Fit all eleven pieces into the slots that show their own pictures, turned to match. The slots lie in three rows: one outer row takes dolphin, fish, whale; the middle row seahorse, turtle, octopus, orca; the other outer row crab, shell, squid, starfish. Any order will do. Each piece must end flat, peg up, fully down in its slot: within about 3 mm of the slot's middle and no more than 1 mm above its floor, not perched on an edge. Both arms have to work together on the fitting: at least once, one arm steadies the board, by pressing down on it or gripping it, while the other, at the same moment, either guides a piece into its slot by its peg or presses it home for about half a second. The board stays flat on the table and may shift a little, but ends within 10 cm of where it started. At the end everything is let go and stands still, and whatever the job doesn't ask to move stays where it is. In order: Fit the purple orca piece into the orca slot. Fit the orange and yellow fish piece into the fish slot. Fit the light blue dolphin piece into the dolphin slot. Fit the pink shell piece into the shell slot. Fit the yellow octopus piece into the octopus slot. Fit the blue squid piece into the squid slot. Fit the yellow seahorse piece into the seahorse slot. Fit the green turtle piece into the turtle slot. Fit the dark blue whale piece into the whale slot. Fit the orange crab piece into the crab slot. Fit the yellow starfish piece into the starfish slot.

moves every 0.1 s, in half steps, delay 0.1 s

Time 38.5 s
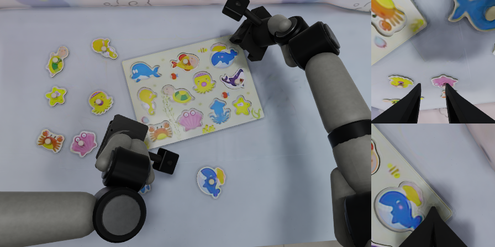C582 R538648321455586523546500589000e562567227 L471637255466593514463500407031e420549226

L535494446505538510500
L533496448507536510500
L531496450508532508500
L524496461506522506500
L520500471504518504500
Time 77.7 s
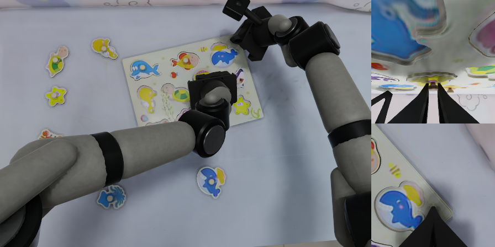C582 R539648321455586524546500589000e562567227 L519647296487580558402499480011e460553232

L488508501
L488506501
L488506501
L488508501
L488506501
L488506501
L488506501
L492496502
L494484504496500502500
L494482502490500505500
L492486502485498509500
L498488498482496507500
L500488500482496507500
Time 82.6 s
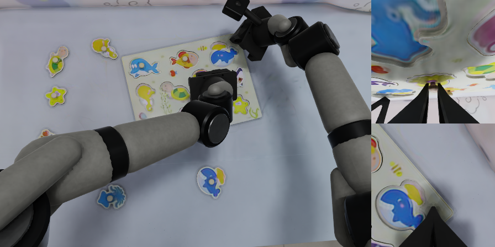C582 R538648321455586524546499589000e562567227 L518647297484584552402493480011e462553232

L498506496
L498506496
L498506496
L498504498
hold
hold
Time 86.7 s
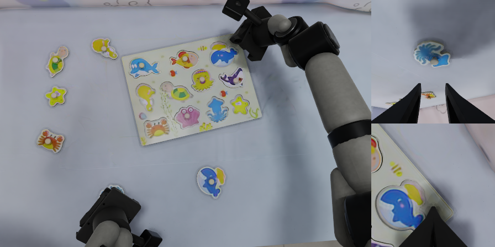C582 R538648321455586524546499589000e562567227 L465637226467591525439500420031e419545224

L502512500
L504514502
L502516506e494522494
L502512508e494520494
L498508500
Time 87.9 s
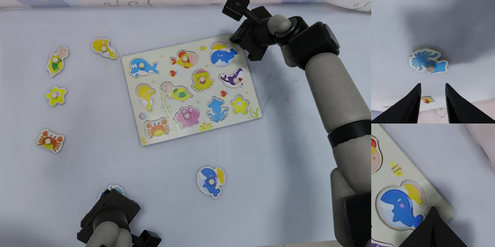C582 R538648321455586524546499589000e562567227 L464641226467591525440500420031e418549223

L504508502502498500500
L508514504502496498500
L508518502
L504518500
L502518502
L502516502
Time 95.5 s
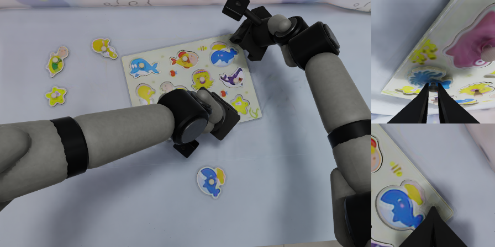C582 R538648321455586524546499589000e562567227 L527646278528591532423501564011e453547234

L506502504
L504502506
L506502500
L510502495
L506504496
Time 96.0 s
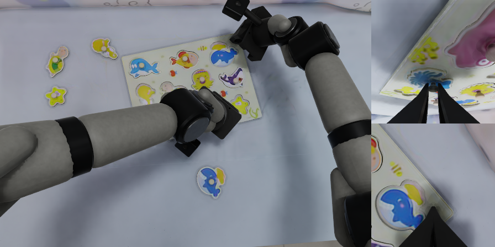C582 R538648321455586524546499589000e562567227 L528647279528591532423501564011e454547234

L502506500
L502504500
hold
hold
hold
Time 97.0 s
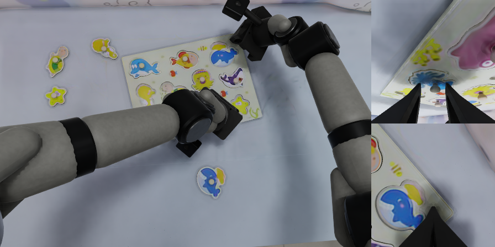C582 R538648321455586524546499589000e562567227 L529647278528591532423501564031e454547234

L498450506
L498444506
L496444506
L496464506
L496486506
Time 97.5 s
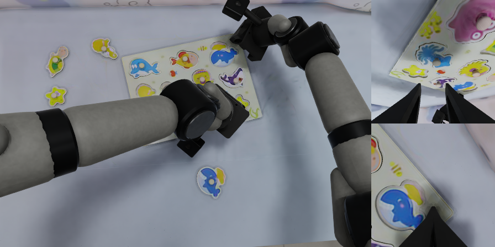C582 R538648321455586524546499589000e562567227 L529636279528591532423502564031e452540235

L496496504
L496498502
L496498502
L496498502
hold
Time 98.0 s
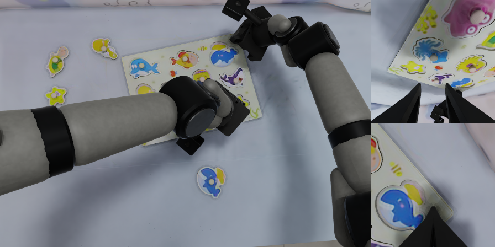C582 R538648321455586524546499589000e562567227 L528635279528590532423501564031e451539235

hold
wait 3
L502498504500496500500e498502500
L503492514500490496500e492510502
L500484532498482492500e484520501
L489484550498472492500e474532503
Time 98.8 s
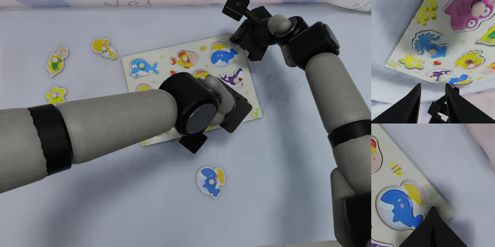C582 R538648321455586524546499589000e562567227 L529633282528590534420502560031e450540235

L470484569498462492500e466542500
L448488579496454492500e460550498
L419496586494450494500e454556496
L391508586492446498500e450560489
L362522579488444501500e451562485
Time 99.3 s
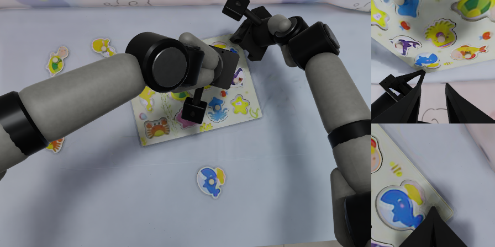C582 R538648321455586524546499589000e562567227 L518627301521589541404511525031e441551234

L340536566486444505500e451562481
L327548549486444507500e451558477
L326554529483448509500e455554474
L337554511483456509500e461548474
L358548499485464509500e469540476
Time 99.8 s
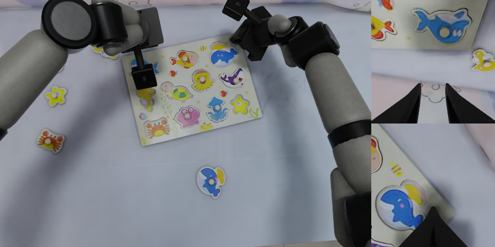C582 R538648321455586524546499589000e562567227 L478634316498594535403506476031e430564230

L392542490488474507500e477530481
L438528491492484506500e487518487
L476514495498494502500e496508494
L498506498
hold
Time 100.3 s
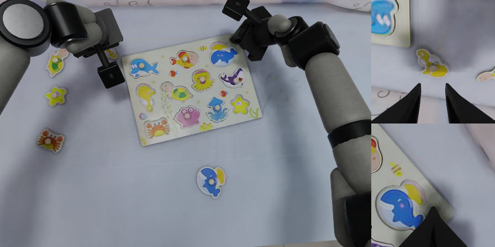C582 R538648321455586524546499589000e562567227 L459640315488596527408500460031e425569226

hold
hold
hold
hold
hold
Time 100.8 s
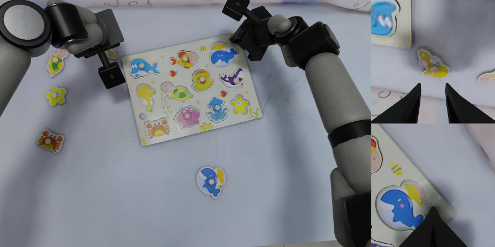C582 R538648321455586524546499589000e562567227 L459640315489596527408500461031e425569226

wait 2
L502508498
L502518496498500502500
L502524496
L502524496
L504520498
L502518498
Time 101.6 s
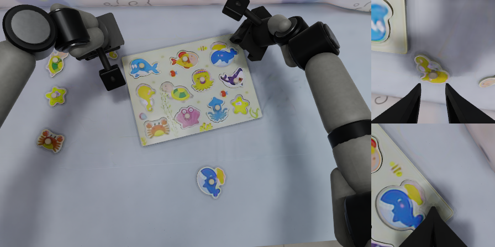C582 R538648321455586524546499589000e562567227 L458644315488595527408499461031e426570226

L502514498
L504514500
L502516500
L502514498
L502508498
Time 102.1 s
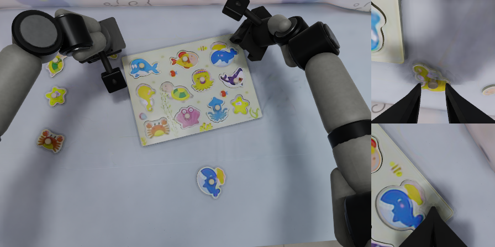C582 R538648321455586524546499589000e562567227 L458647315488595527408499461031e428571227

L502504500
hold
hold
hold
hold
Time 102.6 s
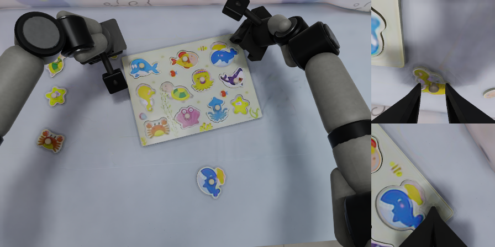C582 R538648321455586524546499589000e562567227 L459648314488596527408499461031e428571227

hold
hold
hold
L500500500500498500476
L498500500500498500476
L500500498500500500488
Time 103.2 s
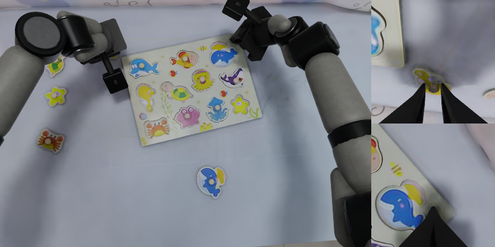C582 R538648321455586524546499589000e562567227 L459648315488596527408499460015e428571227

hold
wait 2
L500486500500500500505
L500472500
L509458490500508500500
L513454477500516502500
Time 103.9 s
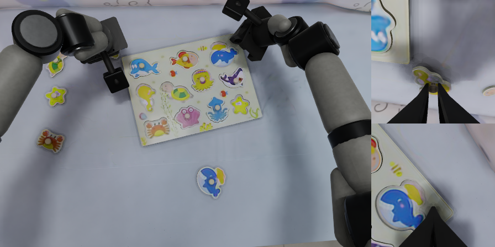C582 R538648321455586524546499589000e562567227 L460645314489596526408500460011e427571226

L528470457500526502500
L537490446500530502500
L524502455500522502500
L526506453498522502500
L533504446498528502500
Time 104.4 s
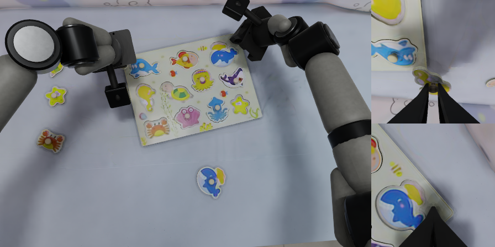C582 R538648321455586524546499589000e562567227 L467639305493595529402500479011e420571223

L530500458500524500500
L532502458500524500500
L533502450500528502500
L532502456500524500500
L530500462500522500500
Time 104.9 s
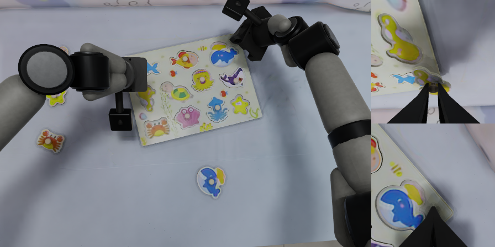C582 R538648321455586524546499589000e562567227 L476640294499596529400499501011e417571220

L524504461500524502500
L532504458500524500500
L524510471500516500500
L513518479500512500500
L511522483498510500500
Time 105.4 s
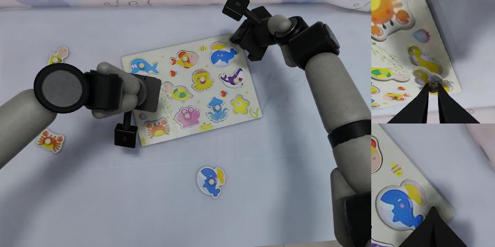C582 R538648321455586524546499589000e562567227 L482641286503595530401498517011e416572219

L511520485498508500500
L511514489
L509512490
L504514492
L502516496
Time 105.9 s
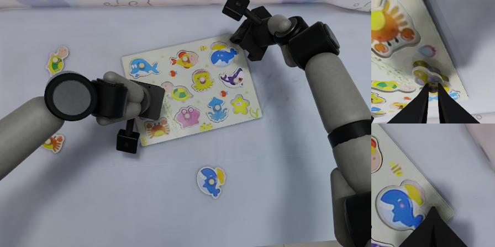C582 R538648321455586524546499589000e562567227 L484644284505596529402498521011e417573218

L502518496
L502516496
L502508496
L502504496
L502504496
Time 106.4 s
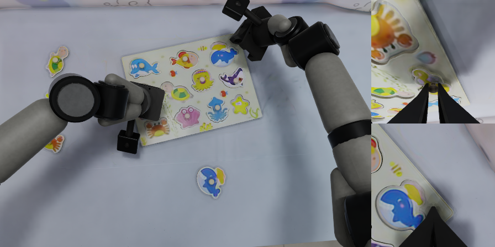C582 R538648321455586524546499589000e562567227 L484647284504596529402498521011e418574218

L502502496
L502502496
L502502496
L502504496
L502502496
L502500500500502498500
L502500504498504496500
L499498510
L495496514
L498500508
L502504500
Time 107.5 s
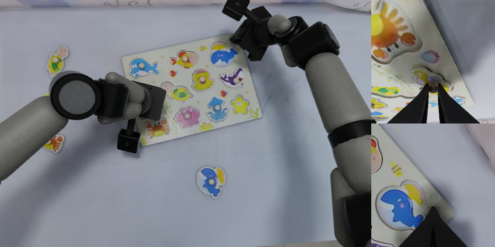C582 R538648321455586524546499589000e562567227 L485647284507596528403500524011e418574219

L506504498
L502506502
L498508504
L498508504
L498506504
L498506504
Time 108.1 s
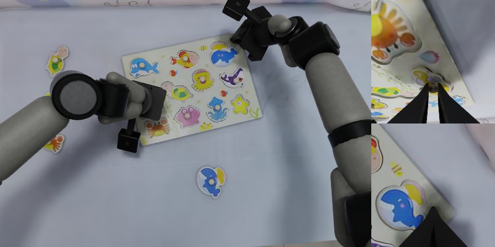C582 R539648321455586524546499589000e562567227 L485647284507596529403500525011e419574219

L498506502
L498506502
L498506502
L498506502
L498506502
L498504500498498502500
L496500498498500506500
L492500498498500506500
L490500497
L490500503
L495500510
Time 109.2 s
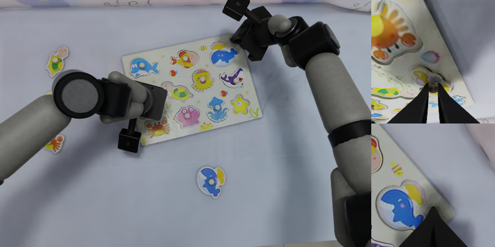C582 R539648321455586524546499589000e562567227 L485647284505596528403498524011e419574219

L495500514
L492504508
L490508499
L490508499
L494506502
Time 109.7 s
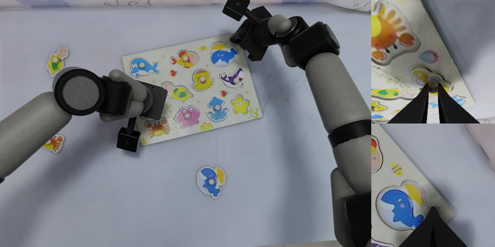C582 R539648321455586524546499589000e562567227 L485647284505596527404498526011e420573220

L496504502
L496504502
L496504502
L496504502
L496504502
L494506500
L498492502496498500500
L502478502494500500500
L498478504486500499500
L496482504480500499500
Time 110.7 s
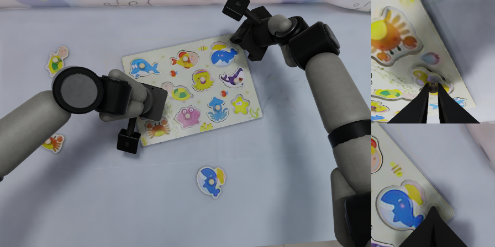C582 R539648321455586524546499589000e562567227 L485647282506597522404500526011e420573221

L493484510484496499500
L497484510488498499500
L498488508
L497488512
L497490510
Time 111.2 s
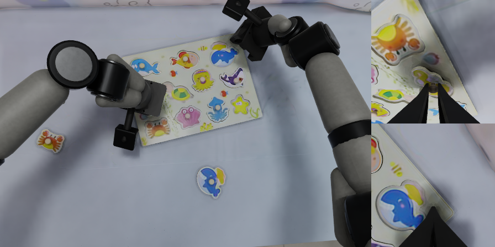C582 R539648321455586524546499589000e562567227 L485645281506599510403504526011e423570224

L497492510
L497492510
L497492510
L496494508
L498496504
hold
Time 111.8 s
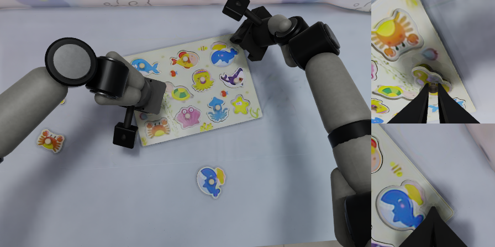C582 R539648321455586524546499589000e562567227 L485644282506599511403503526011e423570224

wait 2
L500508502502498498500
L500518502504496496500
L500516500
L504514492
L502504500
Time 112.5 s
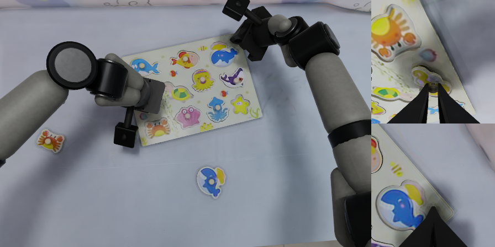C582 R539648321455586524546499589000e562567227 L484646283507599512403504524011e423571224

L502502502
L502500504
L502498508
L499498510
L500500508502502500500
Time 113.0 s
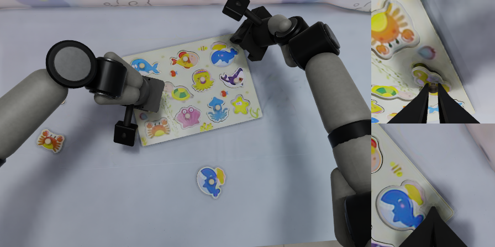C582 R539648321455586524546499589000e562567227 L484646284507599513403504524011e423571224

L496504504506502500500
L492508500510500503500
L500508498512500503500
L508510500512500503500
L507512490510502503500
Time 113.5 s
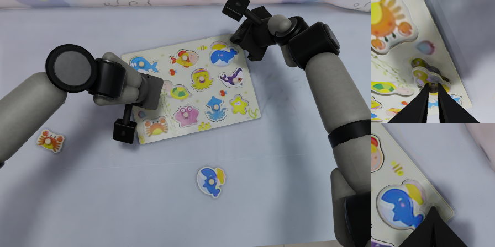C582 R539648321455586524546499589000e562567227 L483646287506598520403501524011e422572223

L497508488510502503500
L497510488506500502500
L504510492504500502500
L512506493
L505508488
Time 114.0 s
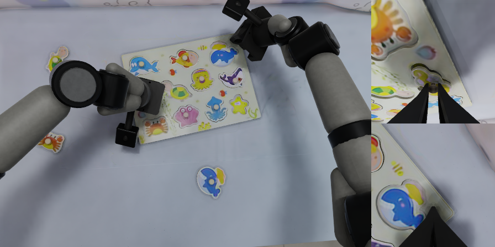C582 R539648321455586524546499589000e562567227 L483647286504597526403498524011e421573221

L497512486
L501510486
L503510486
L503510488
L503508488
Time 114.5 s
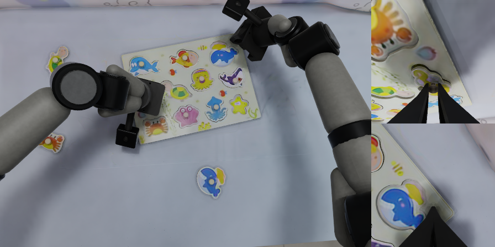C582 R539648321455586524546499589000e562567227 L484647286504596527403497524011e420573220

L505508488
L503510488
L503508490
L503508490
L503508490
L500502496498502500500
L500496500496506500500
L506496498496506498500
L508498498
